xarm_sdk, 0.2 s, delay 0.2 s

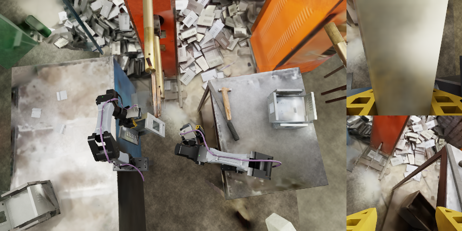R 183 -48 123, 78 7 -62, 37 -86 37, 56. L 234 266 115, -23 -53 -82, -96 -2 28, 34. Camera 23 -6 1257, 21 5 -98, 0 -100 -5
right.set_servo_cartesian([183.3, -48.3, 122.8, 149.5, -43.9, 45.3])
right.set_gripper_position(509)
left.set_servo_cartesian([233.6, 266.1, 114.7, 160.7, -30.2, -78.7])
left.set_gripper_position(308)

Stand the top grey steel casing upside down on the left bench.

right.set_servo_cartesian([215.4, -99.4, 127.7, 153.8, -36.2, 38.9])
left.set_servo_cartesian([251.0, 319.5, 153.0, 179.8, -24.7, -86.6])
left.set_gripper_position(0)
